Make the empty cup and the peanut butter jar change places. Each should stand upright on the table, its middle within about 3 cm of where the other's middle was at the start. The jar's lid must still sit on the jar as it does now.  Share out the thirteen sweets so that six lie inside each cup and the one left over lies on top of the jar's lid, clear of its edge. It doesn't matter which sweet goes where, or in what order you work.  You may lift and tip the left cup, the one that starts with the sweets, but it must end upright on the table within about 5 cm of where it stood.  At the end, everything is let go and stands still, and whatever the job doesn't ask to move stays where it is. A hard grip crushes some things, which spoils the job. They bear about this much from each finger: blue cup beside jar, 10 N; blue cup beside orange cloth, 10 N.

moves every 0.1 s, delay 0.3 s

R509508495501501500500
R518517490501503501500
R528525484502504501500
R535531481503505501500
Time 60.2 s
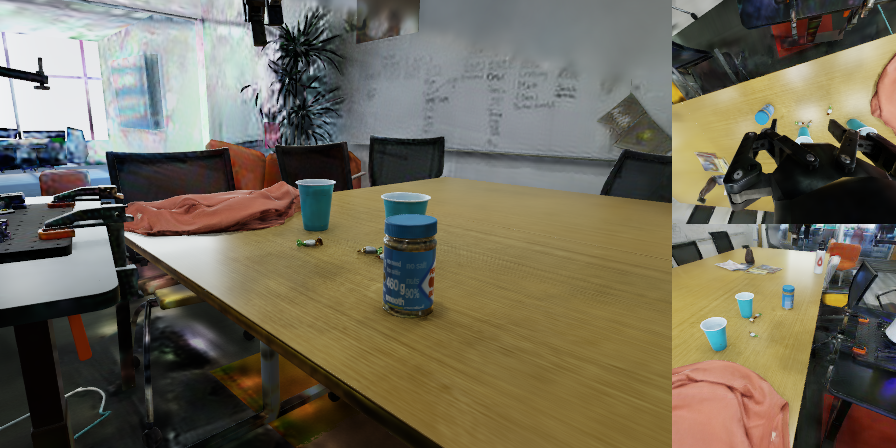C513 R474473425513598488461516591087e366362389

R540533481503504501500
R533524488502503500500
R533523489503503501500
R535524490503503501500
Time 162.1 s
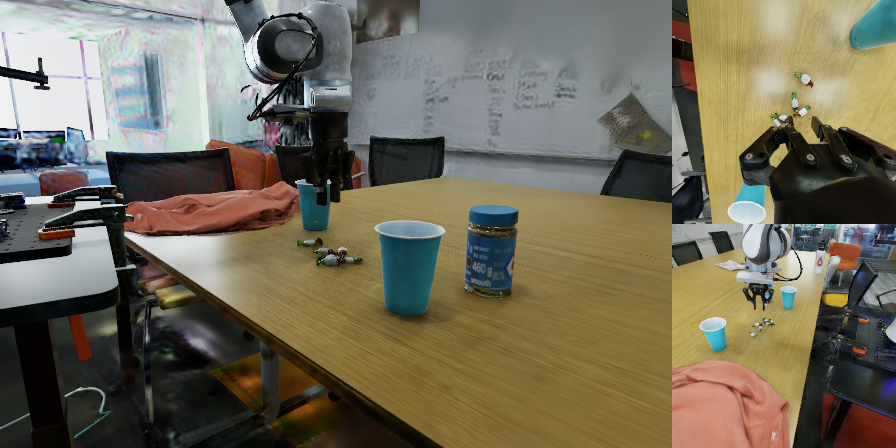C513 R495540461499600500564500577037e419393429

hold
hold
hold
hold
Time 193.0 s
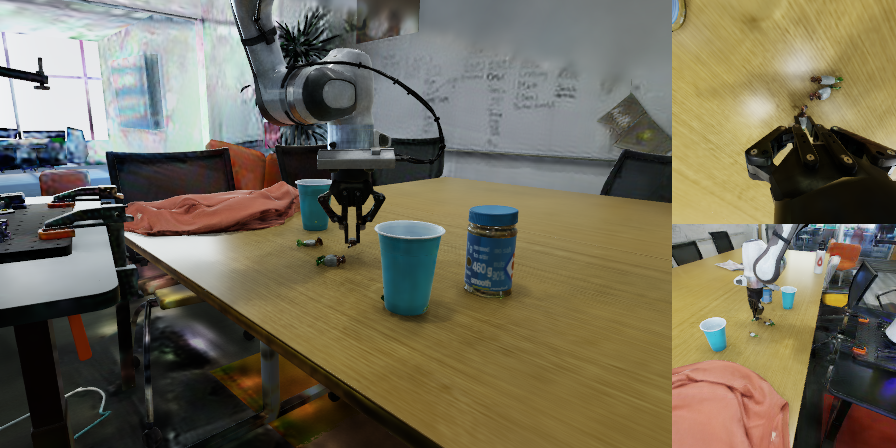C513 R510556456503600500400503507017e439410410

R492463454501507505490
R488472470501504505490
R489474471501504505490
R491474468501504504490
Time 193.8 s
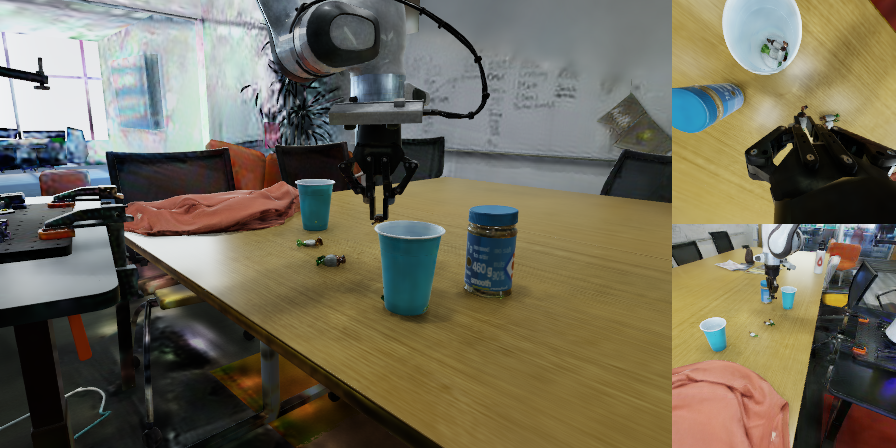C513 R519539428504600499403504526017e434397397

R496474461502505504490
R494477469501503504490
R495479468501503504490
R495481469502503504490
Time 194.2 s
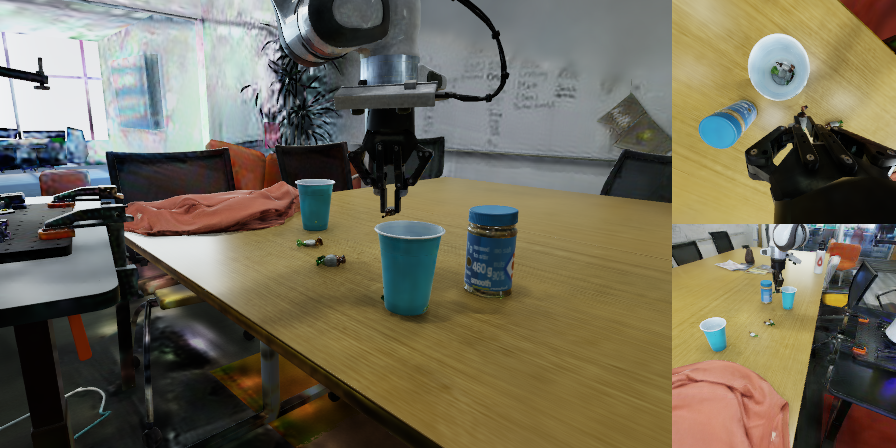C513 R522534417504600499405504532017e433395393

R496483470502503504490
R497484471502503504490
R497486476502502504490
R497491482501501504490
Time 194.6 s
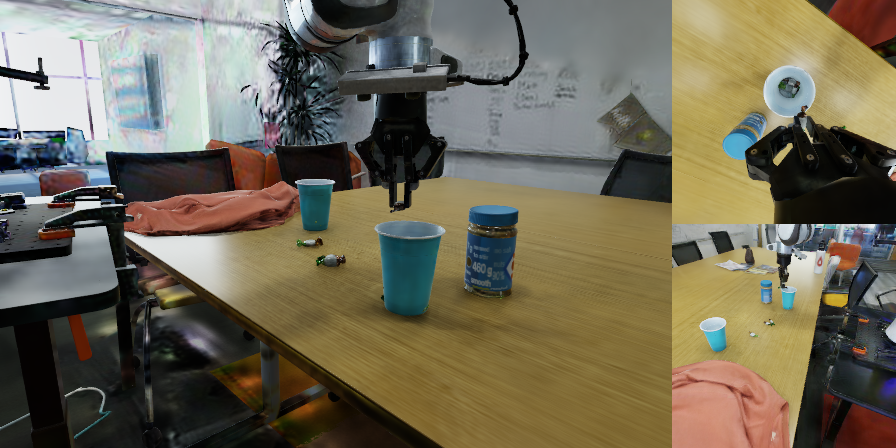C513 R524531408503600499407504536017e432393389

R496495487501501504490
R496498490502501503490
R496499492502501503490
R496501492502500503490
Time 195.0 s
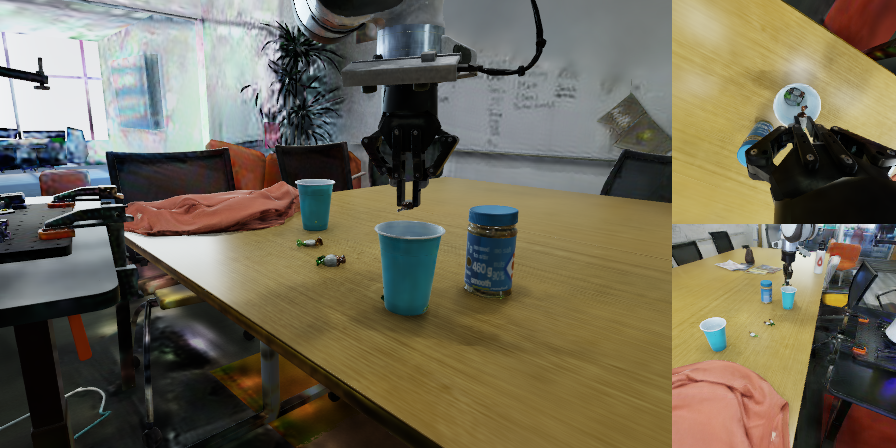C513 R525529400503600498408503540017e431393386

R497502492502500503490
R498504492502500503490
R498503494502500503490
R498502496502500503490
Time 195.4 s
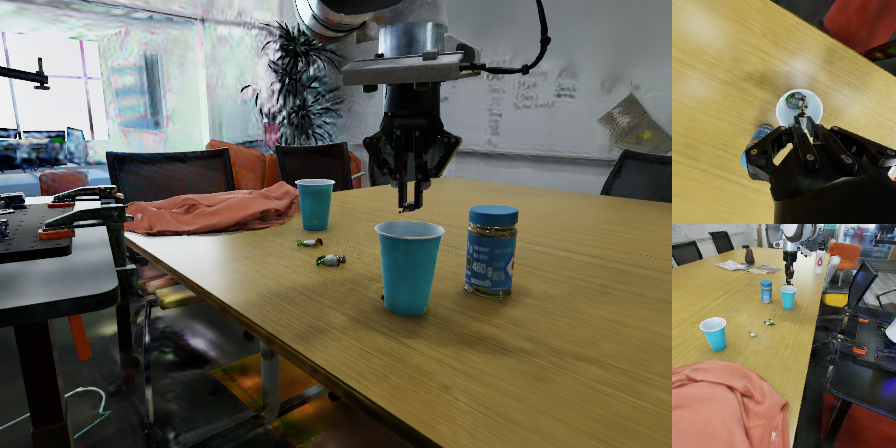C513 R525530398503600498409503542017e431393386

R498501498503499503490
R498500500503499503490
R498499500503499503490
R497499500502499503490
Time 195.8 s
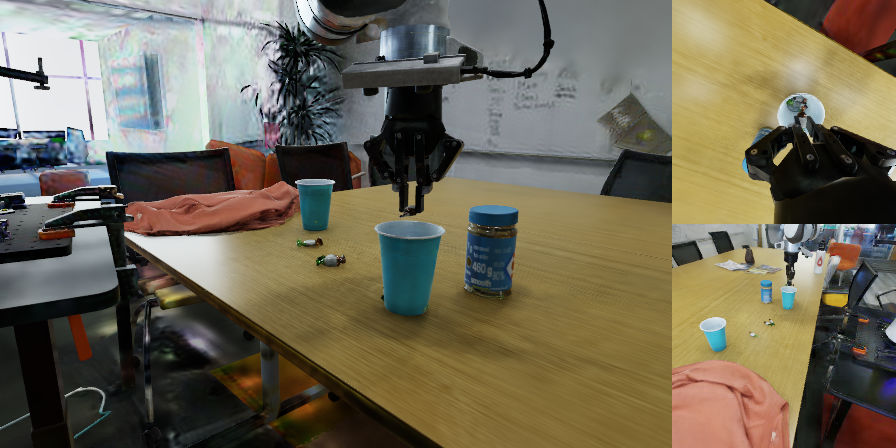C513 R525531396502600498410503543017e432393386

R497499500502499502490
R498499501
R498500502
R499500502
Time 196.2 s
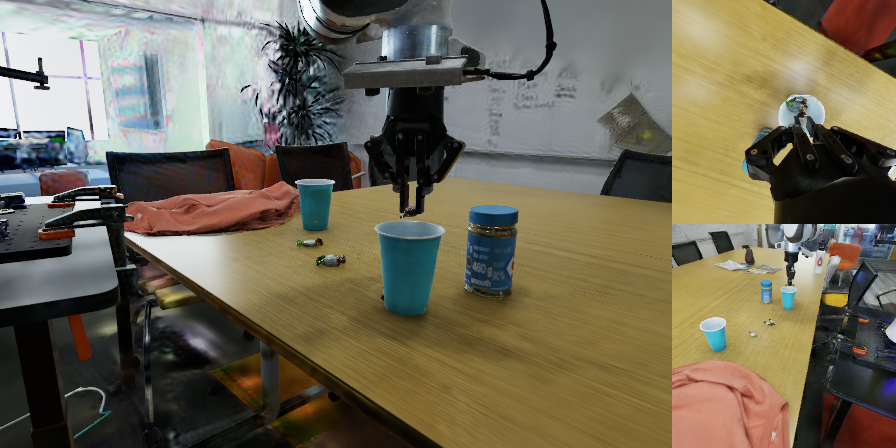C513 R525531396501600499410501543017e432394385

hold
hold
hold
hold
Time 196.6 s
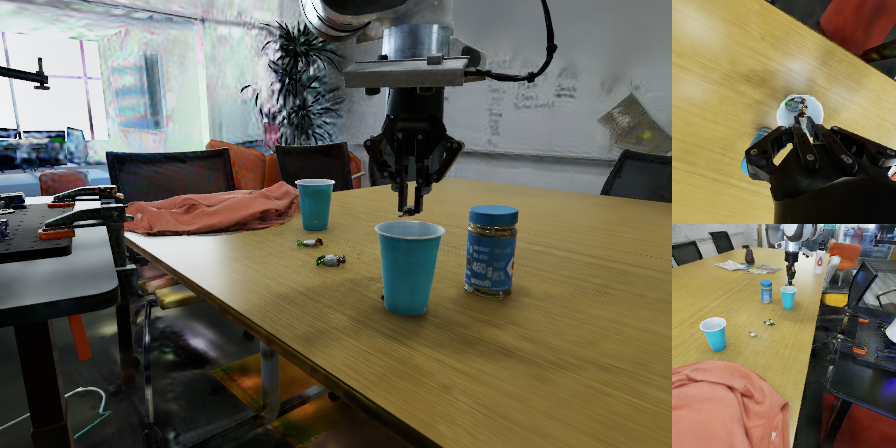C513 R525530396500600500409500542017e432394385

hold
R500509500
R500518501
R500529501
R502536501
R505538500
R507537499
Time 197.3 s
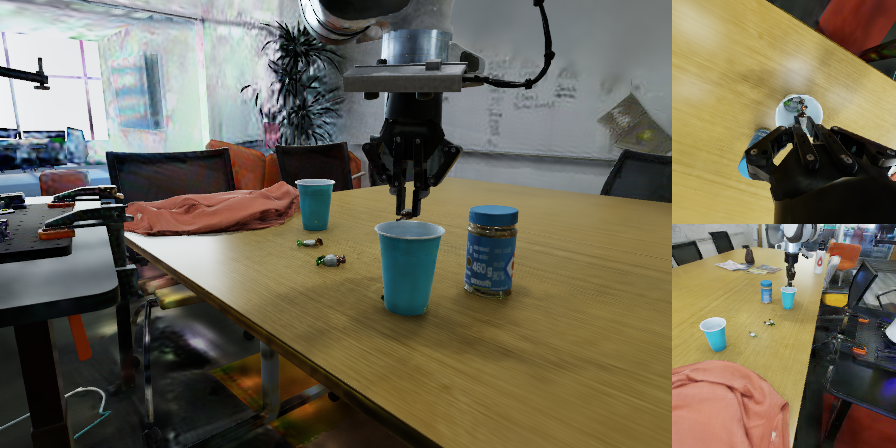C513 R523534397498600501409498542017e433396384

R508526497498500497514
R508515497498499497509
R508505497497499497509
R508500497497499497500
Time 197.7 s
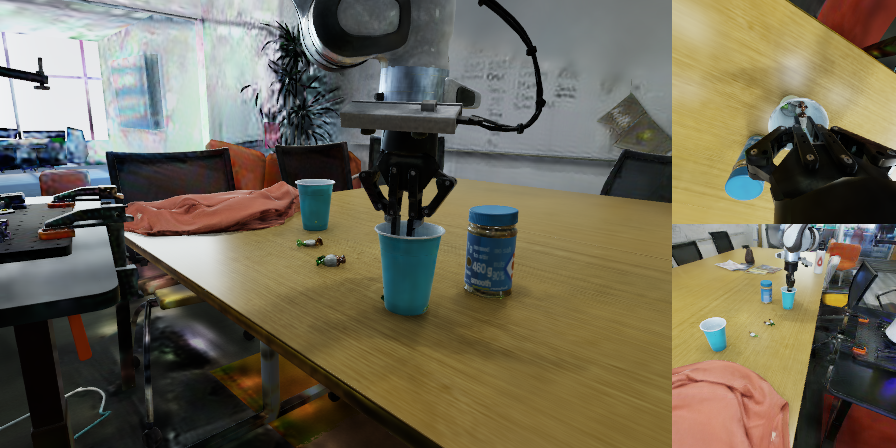C513 R523544397497600503410496543017e436401384

R506499497497499497500
R505500497497499497500
R503501498497499497500
R501501498498499498500
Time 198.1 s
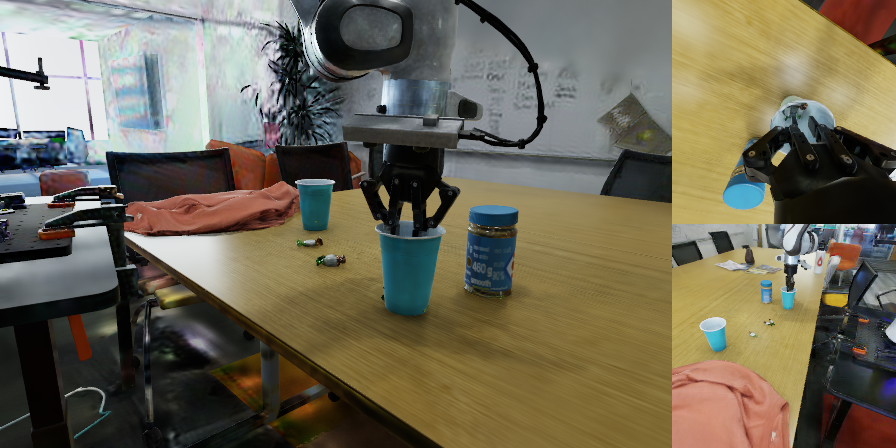C513 R524545397498600503410497543026e438403384

hold
R498501499
R498500499
R497500500
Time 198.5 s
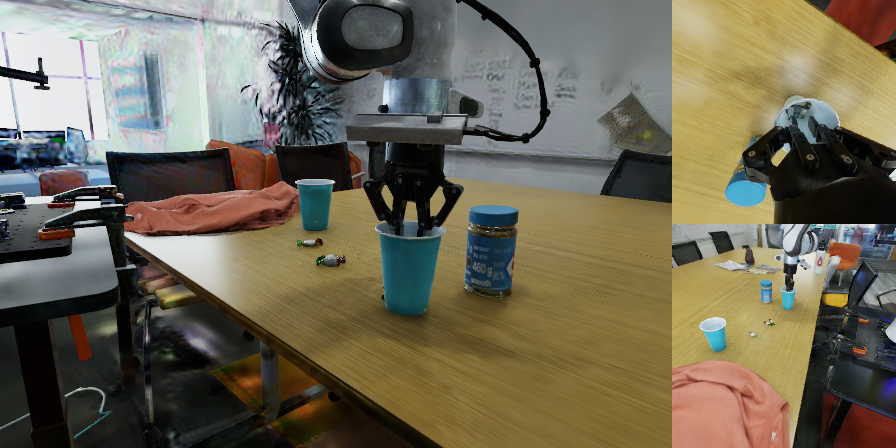C513 R525545397500600500409500541026e438403385

R497486500
R498471500
R494457512500505500500
R487447524500509501500
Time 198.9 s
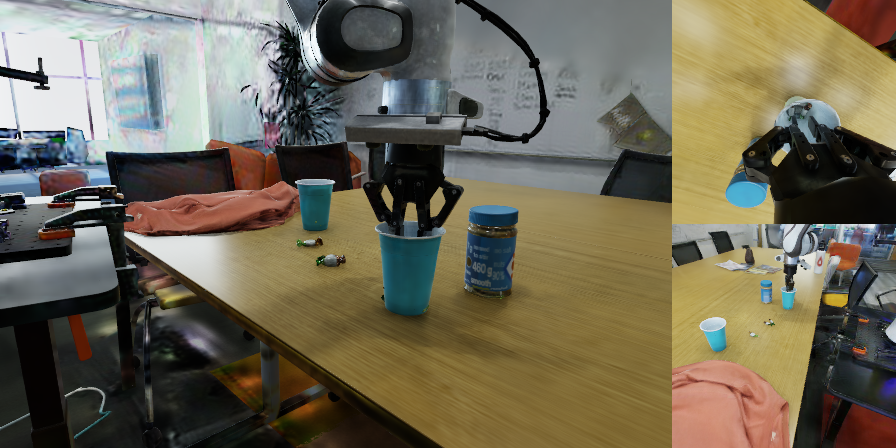C513 R525546397500600500409500542026e437402385

R478457538500510502511
R471470546500510503511
R468484549501510504508
R472492536501508504500
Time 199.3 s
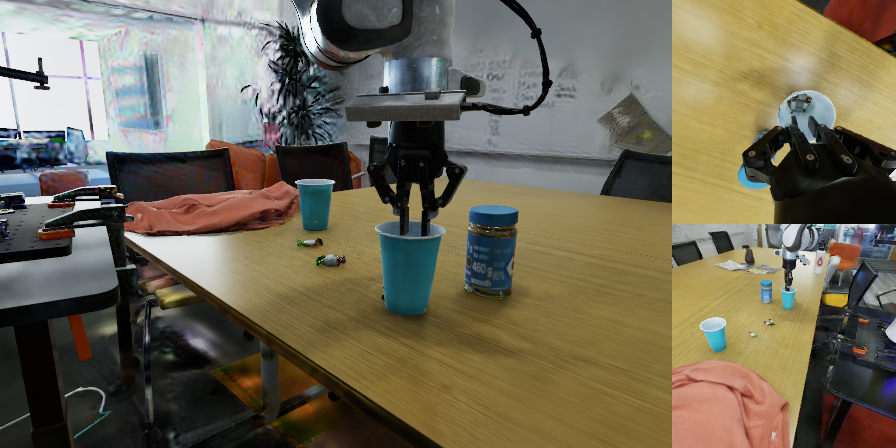C513 R526536401503600499412503547028e435398387

R475495534501508503500
R477496534501509503500
R477496539501510502500
R481495532502508501500
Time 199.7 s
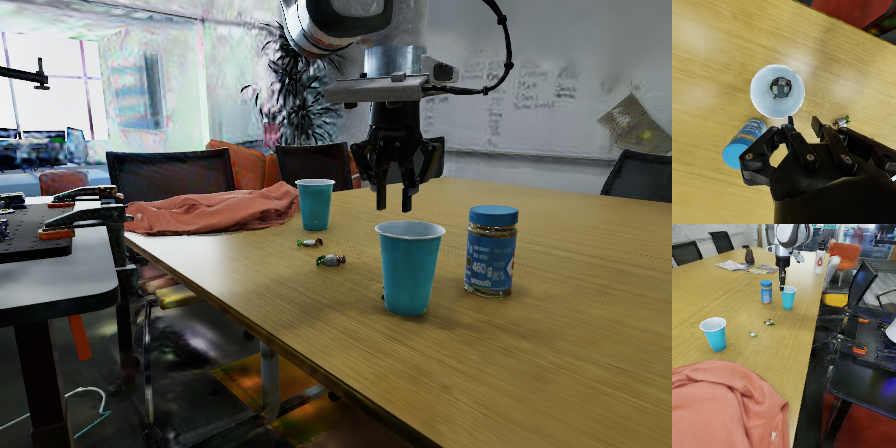C513 R520534415502600499416502554037e432393393

R482496534502509501500
R481497534501509501500
R480498538501510501500
R483497532501508501500
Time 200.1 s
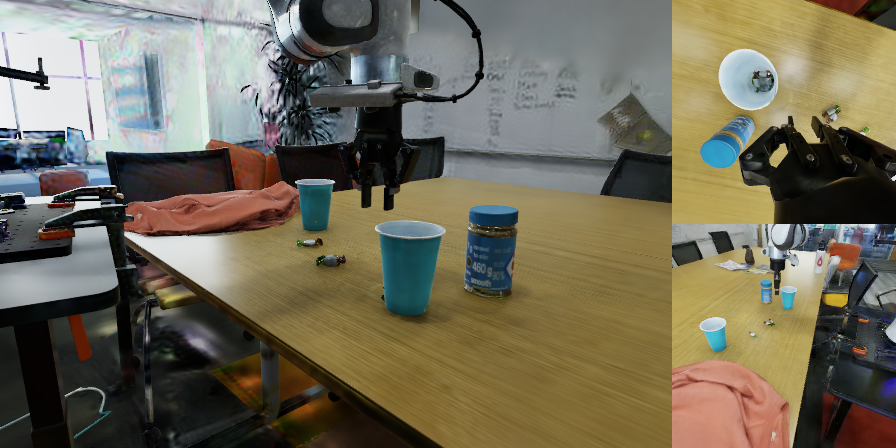C513 R515535426501600499420501560037e431393398

R483498534501509500500
R484500532501509500500
R484501531501509501500
R485501529501508501500
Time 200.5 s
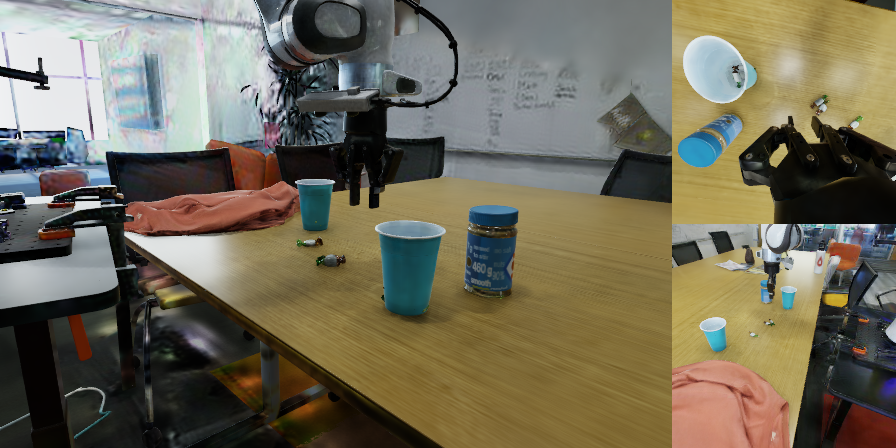C513 R510537437501600499425501566037e430393403

R489501522502506501500
R492503517502505501500
R494504513502505501500
R495506512501505501500
